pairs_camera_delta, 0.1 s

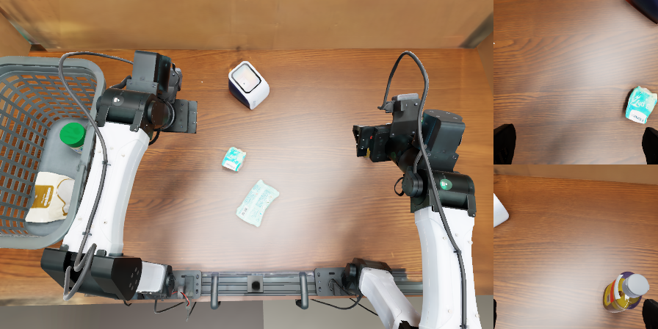R 294 -82 692, -8 -50 86, 99 -9 4, 95. L -169 -112 716, 1 -11 99, 100 5 0, 81. Camera 896, 0 -33 -95

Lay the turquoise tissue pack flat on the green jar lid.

R: position x=+0 y=+0 z=+0 rotation rx=+0.0 ry=+0.0 rz=+0.1 grip=+1 | L: position x=+22 y=+7 z=+16 rotation rx=-1.9 ry=+0.6 rz=+3.3 grip=-1
